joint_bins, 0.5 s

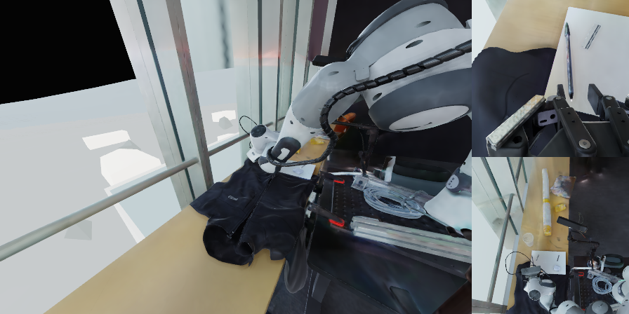R joints 51 71 -52 -106 25 158 -106, 660 -110 61, 19 -62 -76, -96 -30 0, 33. Camera 305 591 467, 60 -68 -42, -77 -63 -8

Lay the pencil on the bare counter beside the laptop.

121 131 130 132 128 130 126 98
